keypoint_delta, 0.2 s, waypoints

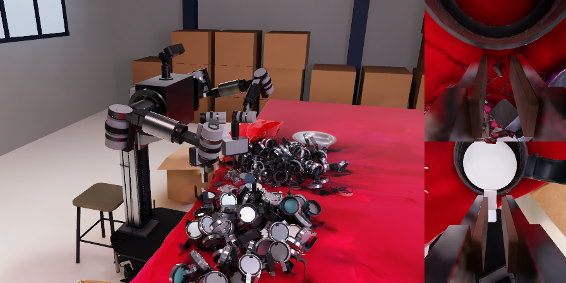R -35 773 1593, 3 99 -17, -75 -9 -66, 9. L 127 838 1886, 2 100 -1, 94 -2 35, 14. Camera 856, 0 34 94, 100 0 0

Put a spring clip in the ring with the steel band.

R499500499504501505498501498 L500504500496500498504500502
